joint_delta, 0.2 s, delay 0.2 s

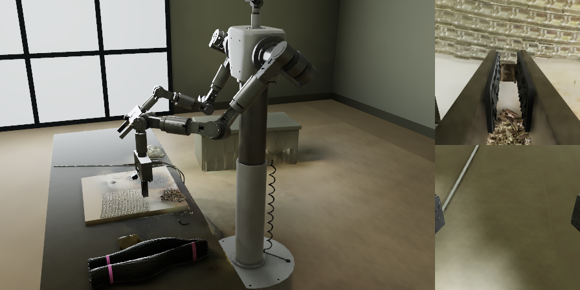R joints 114 -76 -84 -87 16 66 -8, 615 -435 144, 73 -1 -69, 1 -100 3, 94. L joints -128 -99 134 -55 -20 90 -44, 584 206 70, -1 1 -100, 5 -100 -1, 11. Torso joints 400. Base. Camera 796 1882 898, -29 -89 -34, -95 31 0

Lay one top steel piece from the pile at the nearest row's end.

L498492514533496467549495 B500500500
